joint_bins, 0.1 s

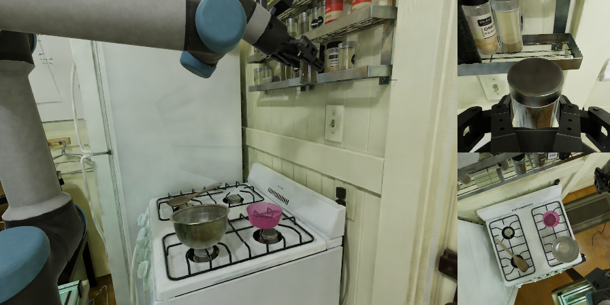R joints -204 -94 100 -156 -88 -1, 629 -120 513, 81 -31 -50, -36 -93 0, 40. Camera 86 -476 437, 60 77 -21, 79 -62 -4

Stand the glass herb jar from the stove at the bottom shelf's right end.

125 128 126 130 132 125 0
